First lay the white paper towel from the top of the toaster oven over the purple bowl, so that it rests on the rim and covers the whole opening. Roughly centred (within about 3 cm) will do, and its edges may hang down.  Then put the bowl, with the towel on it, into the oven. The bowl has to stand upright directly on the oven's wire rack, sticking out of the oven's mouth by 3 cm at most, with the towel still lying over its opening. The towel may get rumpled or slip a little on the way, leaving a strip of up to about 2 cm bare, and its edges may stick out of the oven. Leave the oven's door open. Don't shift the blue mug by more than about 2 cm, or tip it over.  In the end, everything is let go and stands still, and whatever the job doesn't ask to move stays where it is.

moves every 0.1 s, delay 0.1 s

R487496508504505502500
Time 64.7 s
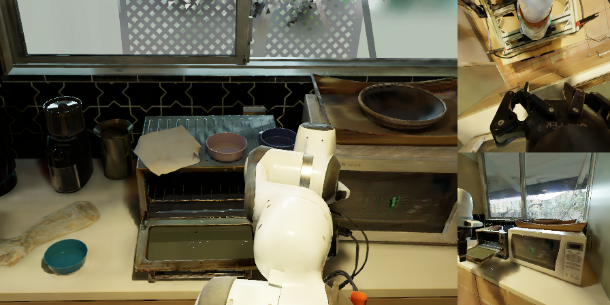C532 R546716474499599489407503537089e517637366

R475493515507509504500
R467490520510512505500
R461487523512514505500
R459485525513515505500
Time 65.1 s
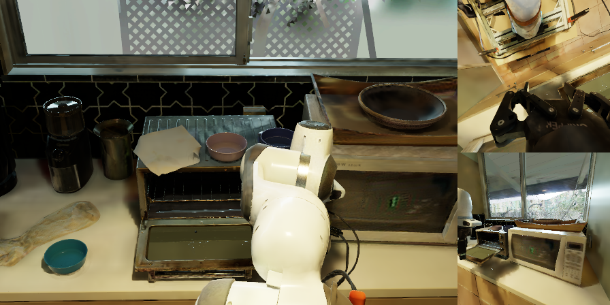C532 R540715478494600494410497543089e517638365

R461486523513515505500
R460487522513516505500
R459488523513516506500
R462489521513516506500
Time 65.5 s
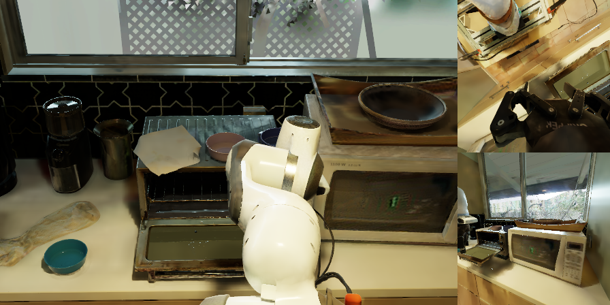C532 R528711485489599506417488554089e516640362

R461489521513516506500
R460489522513517506500
R462489521512516506500
R462489521513516506500
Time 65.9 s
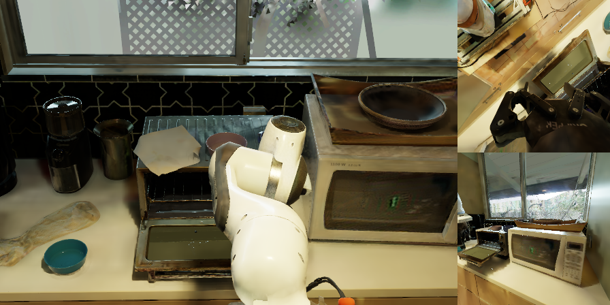C532 R516707492485597519427476564089e515643359

R461488522513516506500
R463489521512515506500
R462488521512516506500
R462488522513517507500e488512492
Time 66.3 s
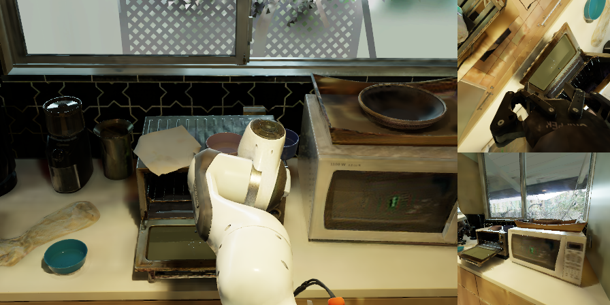C532 R505704499484593533437465570089e514646357

R464488521512516506500e486511493
R464488521512516506500
R464487522513516506500
R467487522512516506500
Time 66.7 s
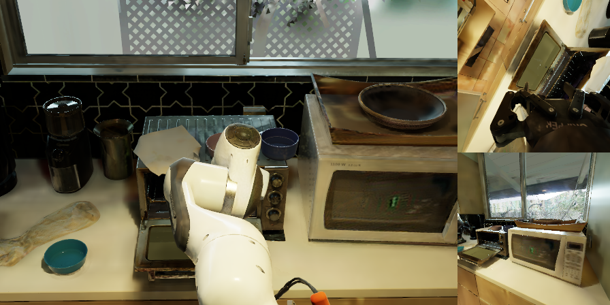C532 R493701506484588546450453573089e511647356

R465486523512516507500
R464485524512517507500
R466484525511516507500
R464484527511516507500
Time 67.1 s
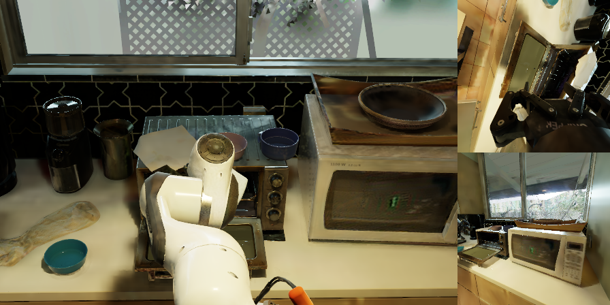C532 R482698511487580558463442573089e507649356

R462483529512516507500
R463484529511515507500
R461484530511516508500
R462484530511516508500
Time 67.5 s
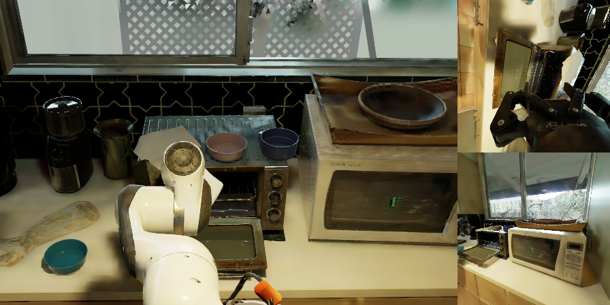C532 R472695517492572569477432569089e499651358

R463485529510515508500
R473488523507511506500
R477488521507509505500
R481487518507508505500
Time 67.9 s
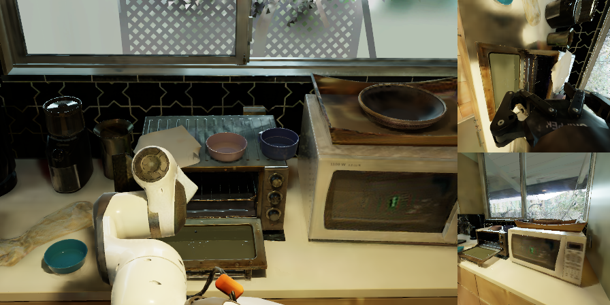C532 R462692524497566575489425565089e490654361

R481488516507508505500
R483489514506508504500e472521506
R486490513506507503500e473521505
R488490512505507503500
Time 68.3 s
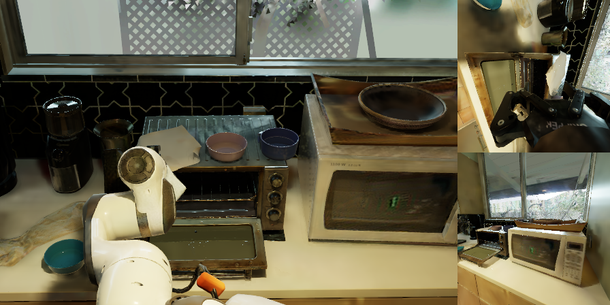C532 R457691527499562578495422562089e485656363

R489491511505506502500
R490491510504506502500
R489492509504505502500
R491493508504505502500
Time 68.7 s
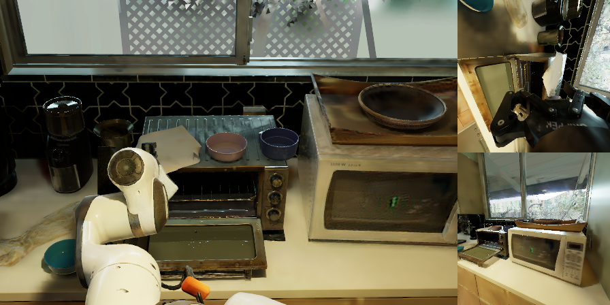C532 R455689529502559580499420559089e481660364

R493494507503504502500
R496495506502503502500
R497495505501503502500
R497496504501502502500
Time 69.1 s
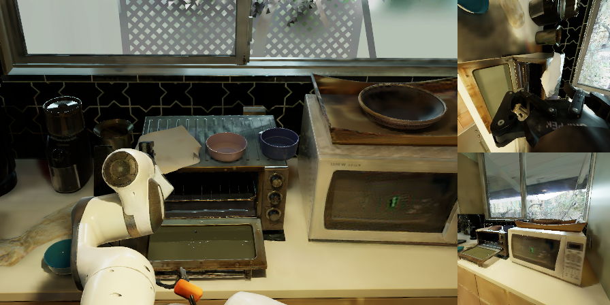C532 R454689530503558581500419558089e479661364

R497496504
R498497504
R499498502
hold
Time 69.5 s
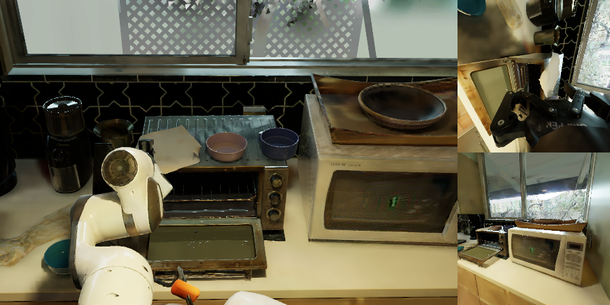C532 R453688531503557582502418557089e478662365

hold
hold
hold
hold
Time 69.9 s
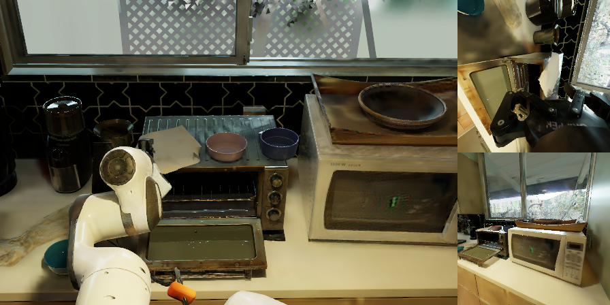C532 R453687531504557582502418557089e477663365

hold
hold
R502507508500500500481
R505513516500500500481
R507519524500499500485
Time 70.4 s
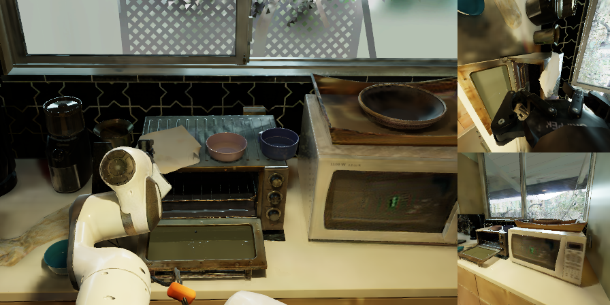C532 R453688531504557582503418557081e476663366

R508520531500499500495
R508520534
R506519534500496499500
R502515533500495500500
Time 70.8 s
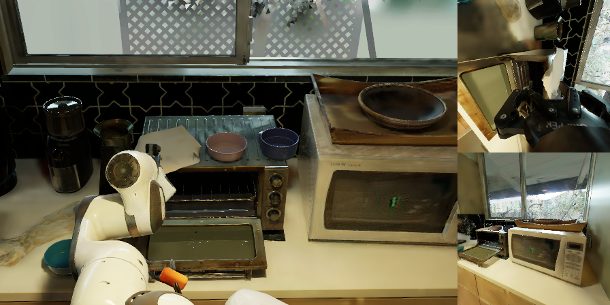C532 R457695538507558582504418557071e473661371

R499512531500495500500
R495507529500495500500
R493503527500495500500
R492494522501495500500
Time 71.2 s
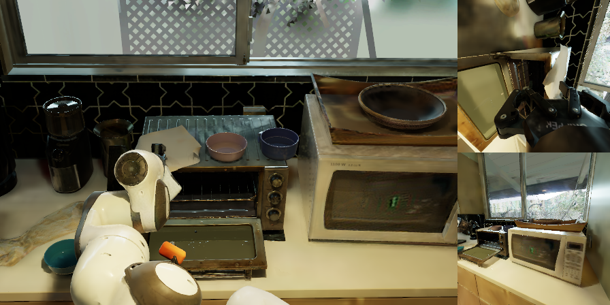C532 R459699546507558581504419558071e470656380

R493487518501496500500
R493481512501496500500
R494477507501496499500
R496475504500496499500
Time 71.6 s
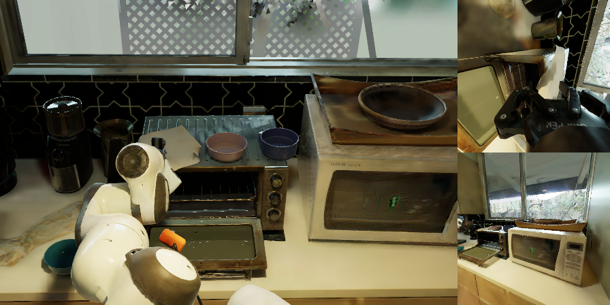C532 R458697550505557582505418557071e470654385

R497475502499496498500
R498481501499496498500
R498488499499497497500
R499495498499497497500
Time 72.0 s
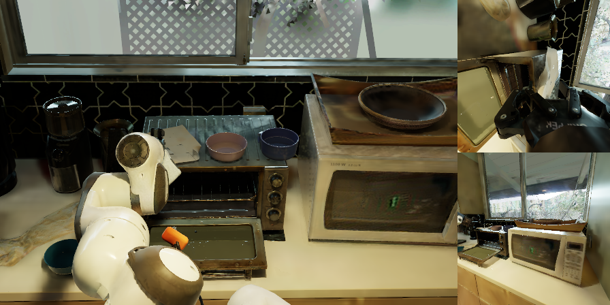C532 R457690551504557582505418557071e470653385

R499498498499497497500
R500498498499497497500
R500498498499497497500
R500498498499497498500
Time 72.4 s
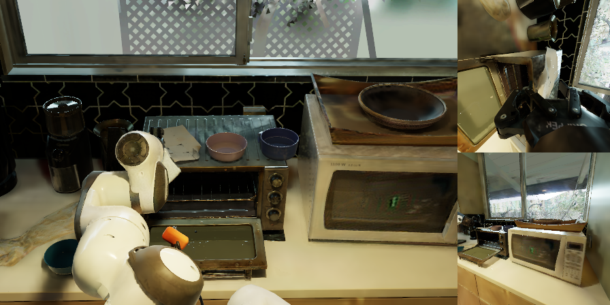C532 R457690551504557582504418557071e470653385

R499499498
hold
R500502499
R501502500
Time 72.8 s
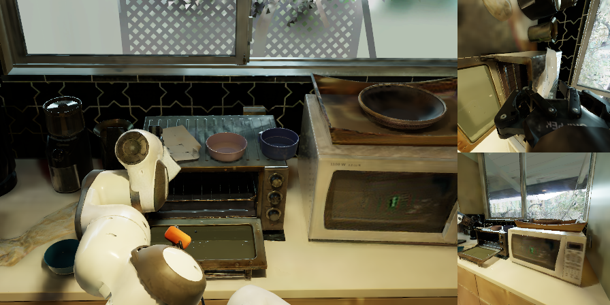C532 R456689551503557582501418557071e471652385

R502502500
hold
hold
hold
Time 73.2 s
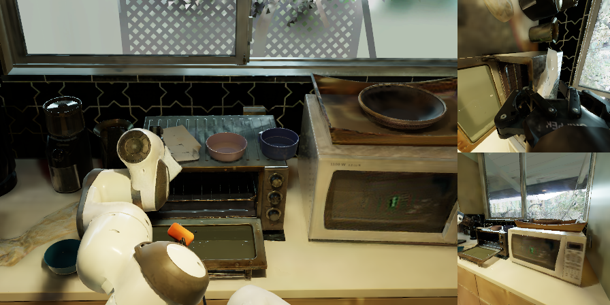C532 R456690551503558581502419558071e472651385

hold
hold
hold
hold
R501498500
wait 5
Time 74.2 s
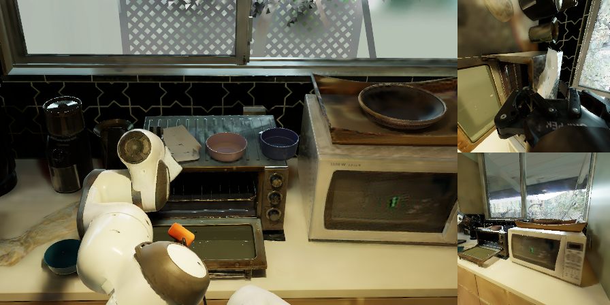C532 R457690551503558581502419558071e472651385

hold
R500500498501501500460
R500501495501501500460
R500501493500501500460
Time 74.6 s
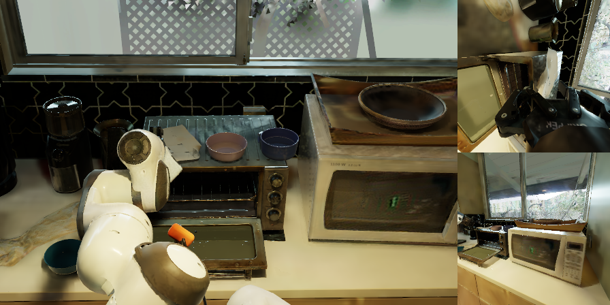C532 R457689551503558582501418558062e472651385

R501502492500501500460
R501502491500501501460
R501502491500501501462
R501502493500501501472
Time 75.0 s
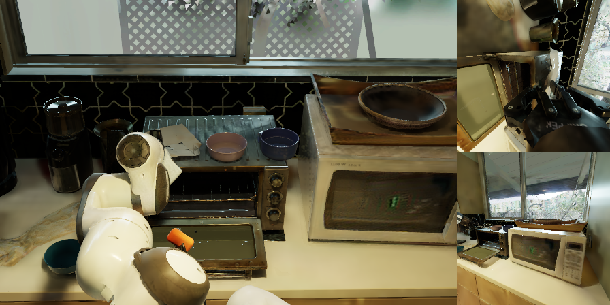C532 R457690549503557582500418557024e472652383

R501501495500501502482
R501501498500501502491
R501500499500501502491
R500500500500501502491
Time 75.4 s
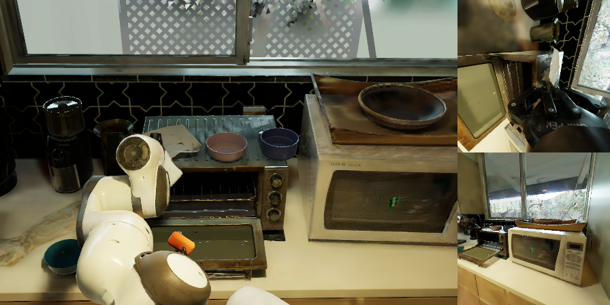C532 R457690547503557582500418557010e473653381

hold
hold
hold
R499482501500497502491
R499463502500493502491
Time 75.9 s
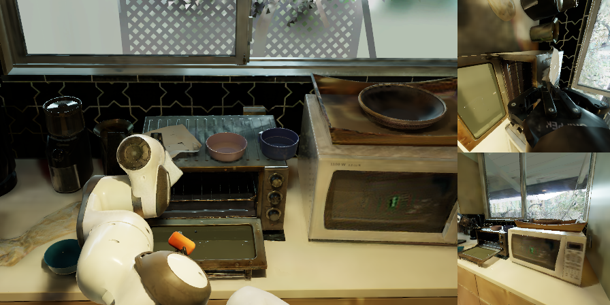C532 R457690547503557582501418557010e473652381

R499446503499489502491
R498439504498485501491
R503441510496482500491
R508445516495481500491
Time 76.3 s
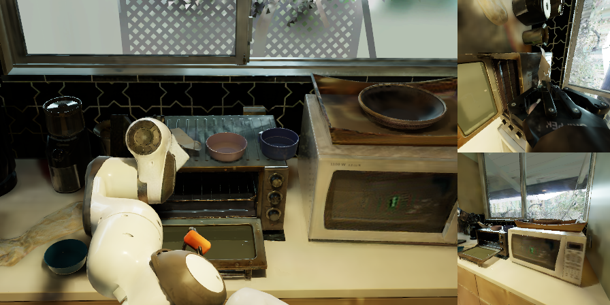C532 R459673547496554584499416554010e479648380

R520450525495479499491
R529455532495477499491
R532465534495478499491
R531474535495480499491
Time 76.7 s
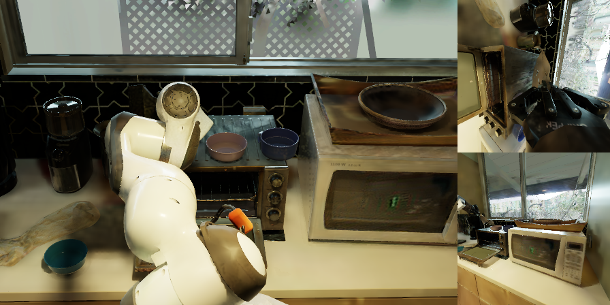C532 R467656551483554583491416553010e491637384

R528480534496481499491
R515488525497485498491
R515488523497486498491
R518487523498485498491
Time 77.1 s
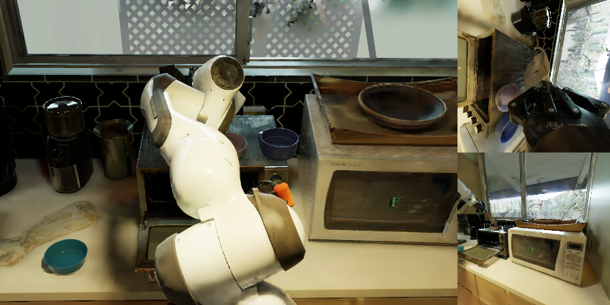C532 R478649559473555579485417553010e503628392

R525484524498484498491
R520488521499487499491
R523491524499487500491
R525493525499488500491
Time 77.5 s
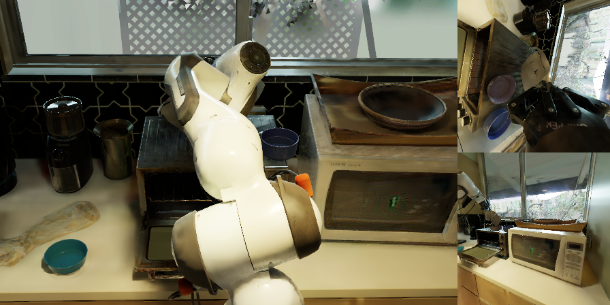C532 R487645563467556576479417552010e509625398

R530493527499487500491
R523494522499489500491
R525496524500489500491
R527497524500488500491
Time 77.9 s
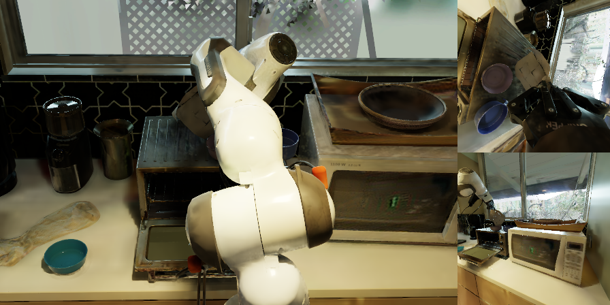C532 R496643568461556573476417551010e513623404

R530498525500488500491
R526499522500489500491
R523499522500490499491
R519500520500491499491
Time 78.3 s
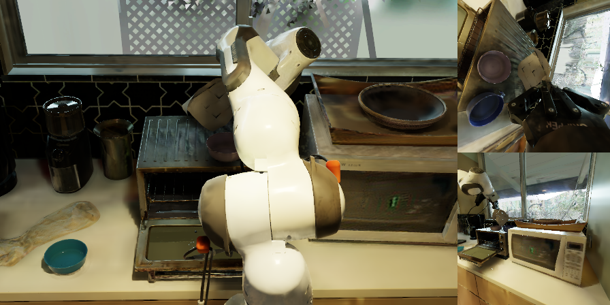C532 R506642573456556571473417549010e518621410

R517499518500491499491
R516500516500492499491
R514500514500493500491
R512501512500493500491
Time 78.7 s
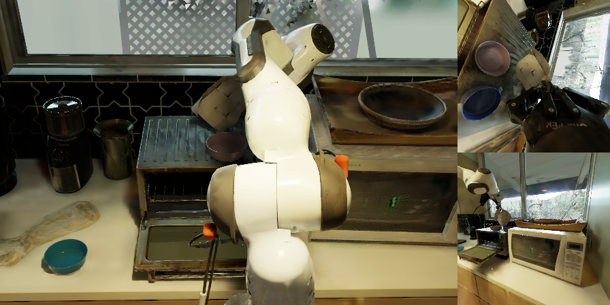C532 R511641576453555569471417547010e521621415

R511501511500494499491
R511501510500494499491
R511502510500494499491
R511502510500494499491
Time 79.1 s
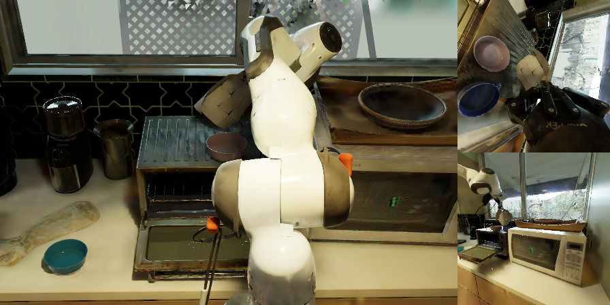C532 R513641578452555568470417546010e522621417

R509502509500494499491
R506502508500495499491
R504503506500495499491
R502503505500496499491
